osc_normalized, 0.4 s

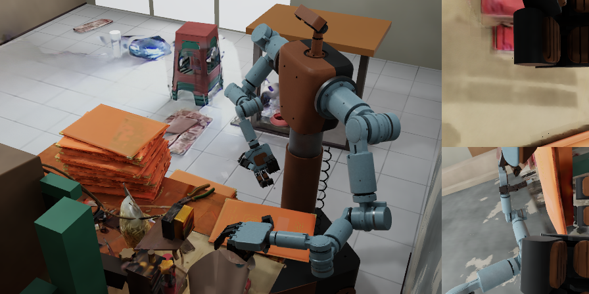R 240 79 43, 32 81 50, 58 -58 57, 57, tips -75 -69 112, -86 -136 118, -64 -150 116, -14 -82 62, 5 -92 53. L 449 460 54, -15 10 -98, 91 -38 -18, 128, tips -79 53 119, -110 196 99, -85 208 96, -12 82 61, 8 92 53. Camera 910 1474 1221, -28 -78 -56, -94 34 0

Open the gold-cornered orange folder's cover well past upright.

[0.003, 0.000, -0.005, -0.004, 0.003, -0.001, 0.19, 0.000, 0.000, 0.000, 0.000, 0.000, 0.000, 0.000, 0.000, 0.000, 0.000, 0.000, 0.000, 0.000, 0.000, 0.000, 0.002, 0.001, -0.060, 0.001, 0.003, -0.004, -0.74, 0.000, 0.000, 0.000, 0.000, 0.000, 0.000, 0.000, 0.000, 0.000, 0.000, 0.000, 0.000, 0.000, 0.000, 0.000]
